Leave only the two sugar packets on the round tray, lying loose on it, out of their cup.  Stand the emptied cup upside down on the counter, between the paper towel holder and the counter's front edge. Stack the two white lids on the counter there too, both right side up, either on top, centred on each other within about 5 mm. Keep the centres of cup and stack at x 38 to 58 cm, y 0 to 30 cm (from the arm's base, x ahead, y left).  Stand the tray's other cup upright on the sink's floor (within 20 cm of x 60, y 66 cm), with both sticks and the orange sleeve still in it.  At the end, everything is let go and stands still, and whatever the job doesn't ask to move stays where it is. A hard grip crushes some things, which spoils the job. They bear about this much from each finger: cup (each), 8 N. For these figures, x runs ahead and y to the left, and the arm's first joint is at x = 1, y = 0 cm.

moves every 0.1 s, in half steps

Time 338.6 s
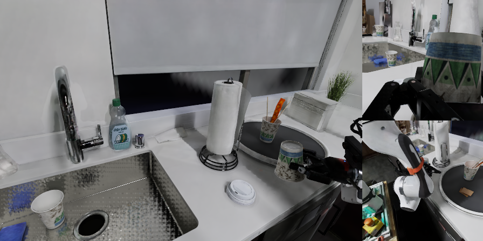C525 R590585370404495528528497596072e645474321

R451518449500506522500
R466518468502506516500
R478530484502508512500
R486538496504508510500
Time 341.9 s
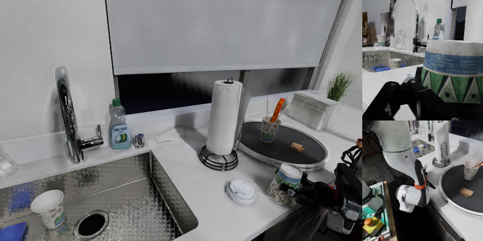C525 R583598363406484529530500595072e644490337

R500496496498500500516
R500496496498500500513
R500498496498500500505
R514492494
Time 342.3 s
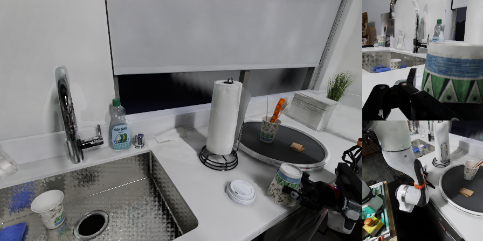C525 R583597362406484530530500595087e644489336

R528486492
R560466481
R586448471
R596438469
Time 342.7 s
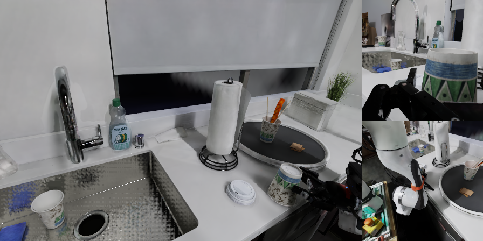C525 R590594360406484530530500595087e646486333

R594438471
R576446475
R558454477
R532470482522500494500
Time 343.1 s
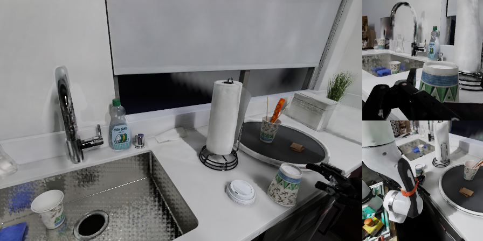C525 R602586357406484531532499595087e652480327

R516482486544502485500
R504492488584508473500
R502500488614514463500
R502504488633518456500
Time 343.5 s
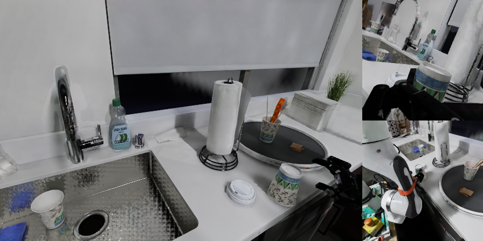C525 R603584357406484531535458584087e652478325

R502504488643520454500
R502504490647520452500
R504504492651522450500
R504504492645520452500
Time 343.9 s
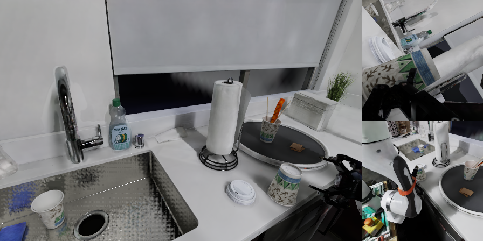C525 R603584357406484531526408530087e652478325

R504504492639518454500
R508504508604510461500
R512504526570502467500
R521504552548498463500
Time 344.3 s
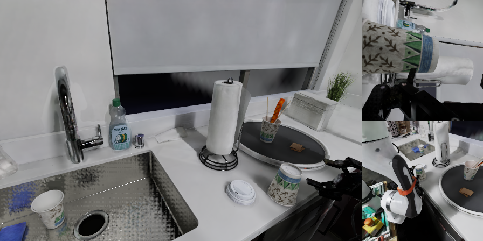C525 R604585358406486531508402481087e653477323

R527504574541496459500e499464456
R531502590539494455500
R531502596539494453500
R529504598537494452500
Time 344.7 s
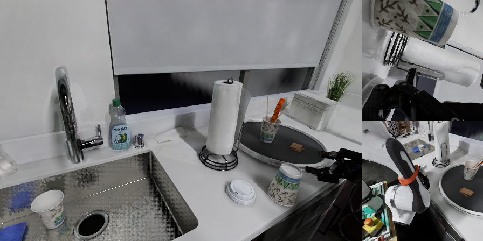C525 R608584369405498530492406466087e652472318

R525508596537494452500
R523510596537494452500
R523512598537494454500
R525512600537494454500
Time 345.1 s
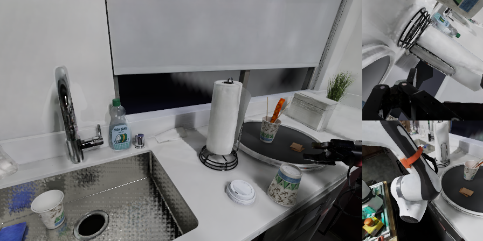C525 R612583382405514530473417452087e650468312

R527514602537494454500
R527514602537494454500
R527516604537494452500
R529516604537494452500
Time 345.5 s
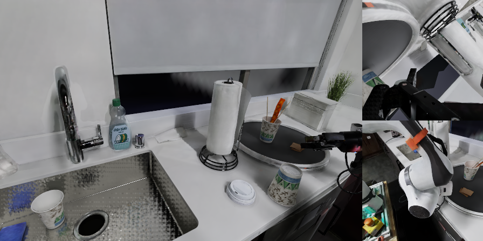C525 R617583395410529532457433439087e648467310

R529514606537494452500
R529514606537494454500
R529514606537494454500
R529514608537494452500
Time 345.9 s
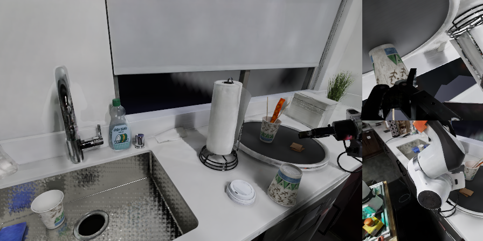C525 R622583410418543538445458428087e646467310

R529516606535496454500
R521518584528496466500
R519520576526496470500
R519526570524496472500
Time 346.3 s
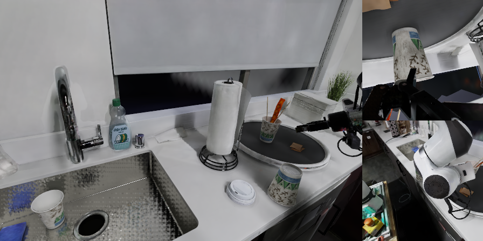C525 R625581420425551543440476424087e644467310

R519530568522496472500
R515530564520494474500
R511530554514494480500
R509528550514496482500
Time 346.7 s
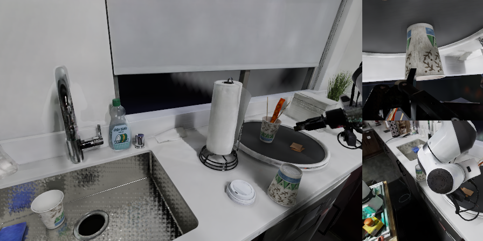C525 R627581426430554547438487422087e643468311

R511528546512496482500
R509528544512496482500
R509526544512496482500
R509526546512496484500
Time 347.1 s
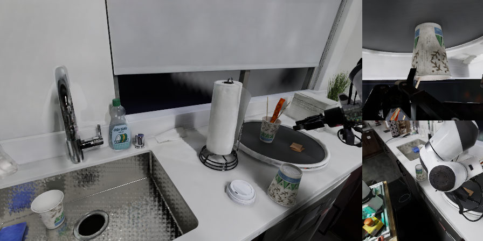C525 R628582429432555548438492422087e643468312

R509526544512496484500
R507526540510496486500
R504528534508496488500
R502526530506496490500
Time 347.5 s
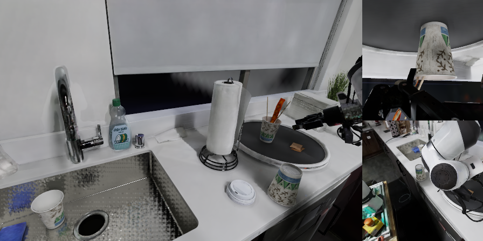C525 R629582430434556549438496422087e642469313

R502526526506496492500
R502526526506498492500
R502526526506498492500
R500524522504498492500
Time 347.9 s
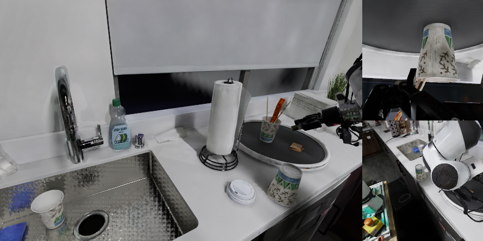C525 R629583432435557550438498421087e642469314

R500518516
R502510510
R502500504
R504494500
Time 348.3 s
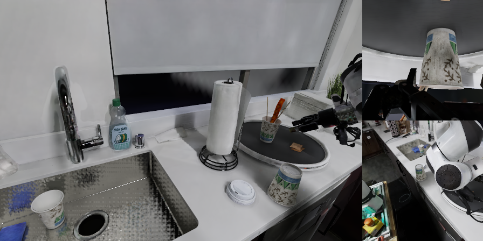C525 R629586434435558550439500421087e642471317

R502492498
R502494496
R502494494
R500494494
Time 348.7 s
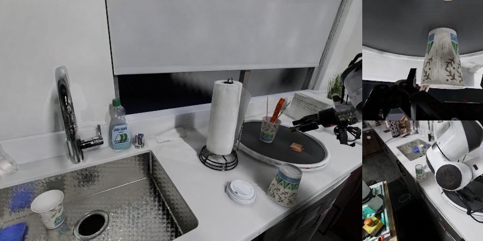C525 R629586435436558550439500421087e642471317

R498494494
R498494494
R498494494
R498496494
R498496494
R498498494
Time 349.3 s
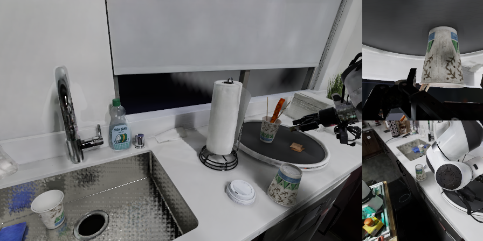C525 R629585435436558550439501421087e642471317

R498500492
R498500494
R500500496
hold
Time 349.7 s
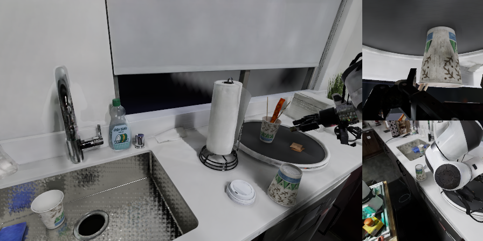C525 R629585434435558550439500421087e642471316

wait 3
R488508508
R478516516
R464528528
R456538539
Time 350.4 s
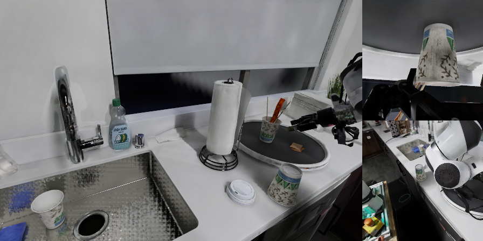C525 R625585434434557550439499421087e641471317

R455548549
R457552555
R471546550
R477544548
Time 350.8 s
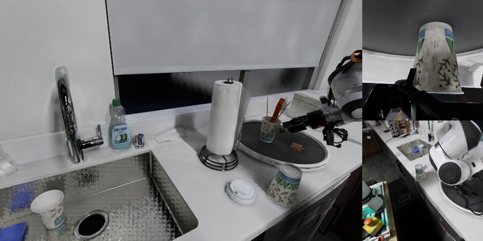C525 R619589437434557549439498421087e639474320

R481540546
R481536544
R483532542
R484530538
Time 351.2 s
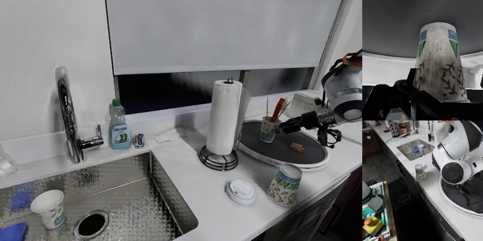C525 R616591440434557549439498421087e638476323

R486530536
R486530536
R486530534
R486530534
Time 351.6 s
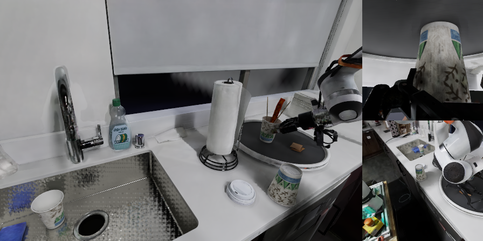C525 R614593442434557549439498421087e637477325

R490528532
R494524528
R496522526
R498520524
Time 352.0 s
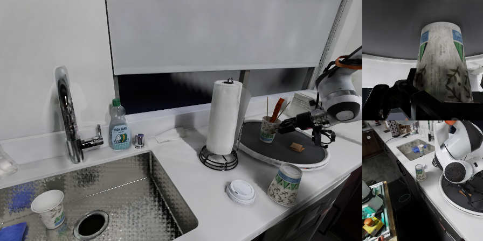C525 R613594443434557549439498421087e637478326

R498520522
R498520522
R498518518
R500514514
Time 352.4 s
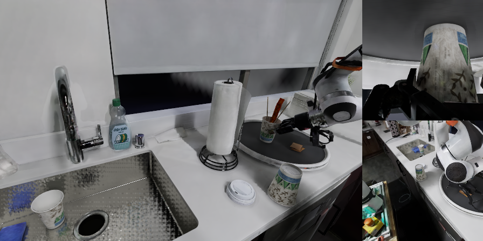C525 R613595445435557550439499421087e636480327

R502508508
R504502504
R504496500
R504494498
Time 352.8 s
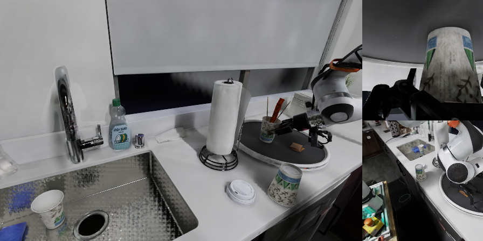C525 R613597446436558550439500421087e636481329

R502494496
R500496496
R498496494
R498496494
R498496494
R498496494
R500496494
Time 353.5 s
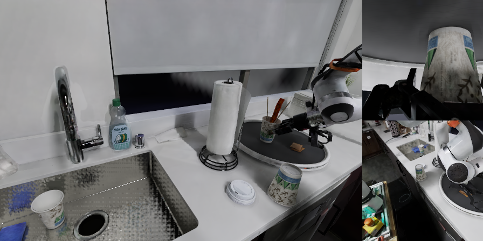C525 R613597446436558550439500421087e636481329

R500496494500500502487
R500494494500500502487
R500494494500498502490
R500494494
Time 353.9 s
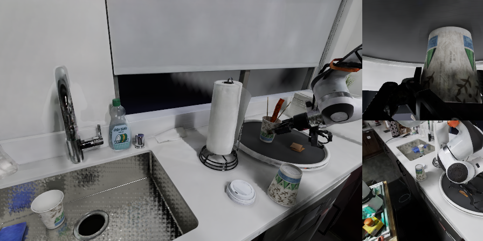C525 R613597446436558550439500421074e636481329

R498494494
R500496494
R500484496
R500470498
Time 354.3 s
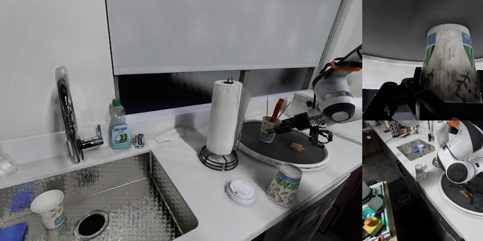C525 R613595446435557550439500421075e636480328

R504458492
R506450484
R512442468
R515436454
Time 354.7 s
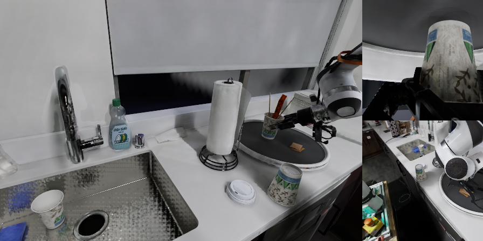C525 R614588445435556551439502421075e637476323

R517430442
R519426436494500500500
R519424434494500500500
R519424432494500500500
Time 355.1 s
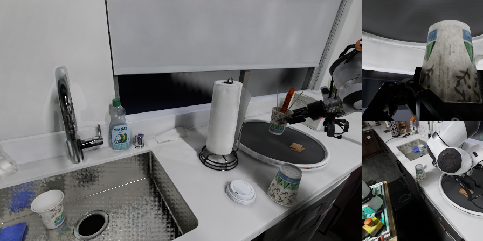C525 R617579438435556551439502421075e639470315

R515432440494500500500
R513442446494500500500
R508462462494500500500
R504482476494500498500
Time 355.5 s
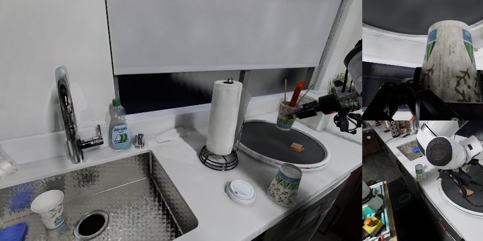C525 R620569431435556551439502421075e641464305

R500496488494500498500
R500504496494500498500
R500504502494500498500
R500502504494500498500
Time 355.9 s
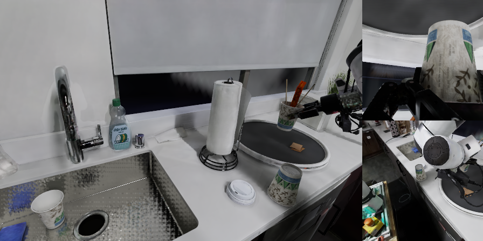C525 R620569429434556551439501421075e641463303

R502500506
R502498508
R502498510
R502498510
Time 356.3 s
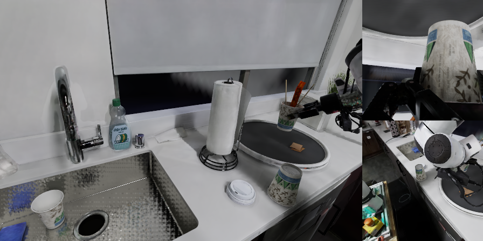C525 R620569429434557549439499420075e641463303

R502500508
R502502506
R502504504
R502506504
R502506504
R494504486
R486502470500502498500
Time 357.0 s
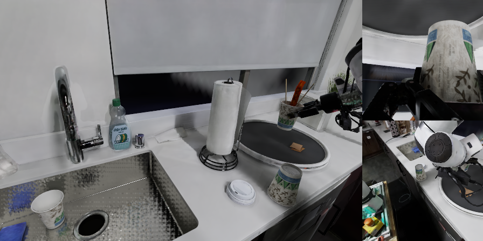C525 R620568429435557550439500421075e641463302

R475498442500504498500
R465492416500506500500
R459482401502508502500
R457472389504510504500
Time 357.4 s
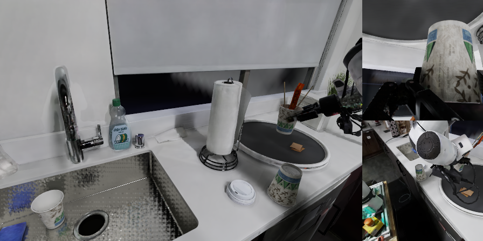C525 R615570422437559550438499422075e641461297

R457470383504510504500
R458470381506508502500
R458472381506506502500
R456474381506506502500
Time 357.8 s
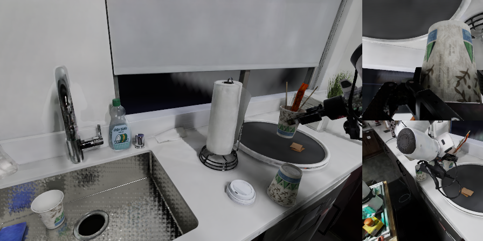C525 R609567409438559552435498424075e643458284

R459476383506504502500
R455480385506502500500
R453480389506500500500
R453482391506500500500
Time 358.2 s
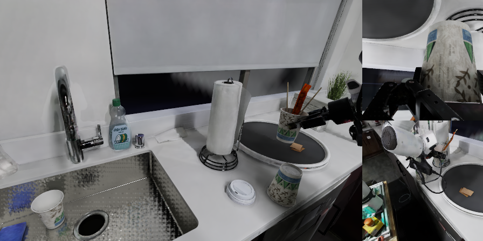C525 R601565395438559552434498425075e645457272

R449484395506498500500
R447484397506496500500
R445486401506494500500
R441488405506492500500
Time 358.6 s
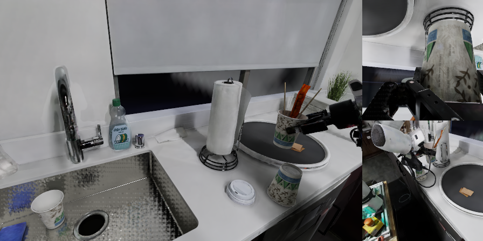C525 R592563383436558551437498423075e647458262

R439490409504490500500
R439490413504490500500
R435492419504488500500
R433494423504486500500
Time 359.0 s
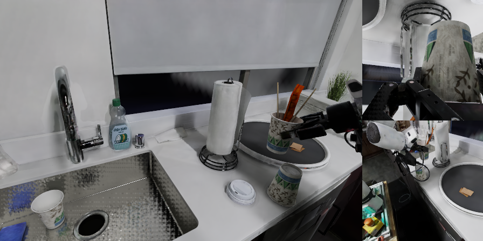C525 R580562372432558546443499418075e649459256

R433496427502484500500
R431498433502482500500
R427500437502480500500
R425502441502478500500
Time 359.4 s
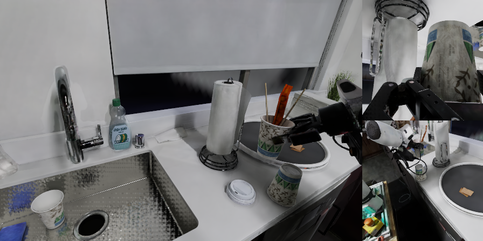C525 R569561364428558539452500412075e650459254

R419502445502476500500
R413502451500474502500
R409504457500472502500
R405512461500472500500
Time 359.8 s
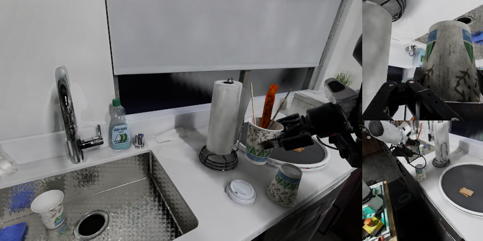C525 R556560356423557529464500407075e649459255

R406518465500472500500
R406522465500470498500
R406528467502470498500
R406532469502470498500
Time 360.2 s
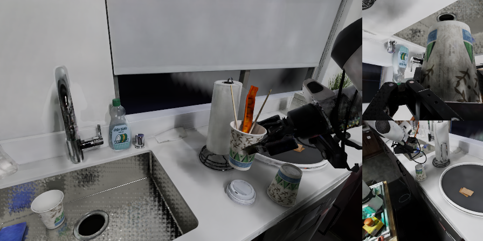C525 R544561351420557520475499403075e645458260

R406534471504470498500
R404536471504470500500
R404538473504470500500
R404540473502472500500
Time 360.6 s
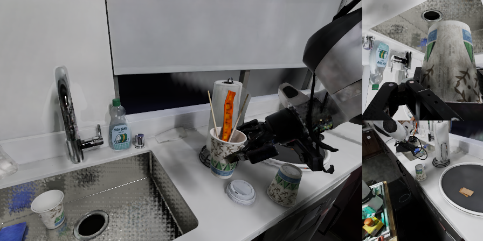C525 R529565345419557508489499401075e637457270

R404544475502472500500
R404546475502472500500
R406548475504474500500
R406550477504474502500
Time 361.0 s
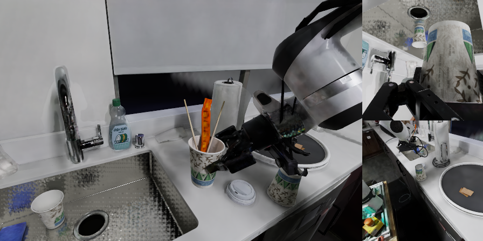C525 R516570341419558498501498400075e629459279

R406552477504476502500
R406554479504476502500
R406556481502478502500
R406558483504478502500
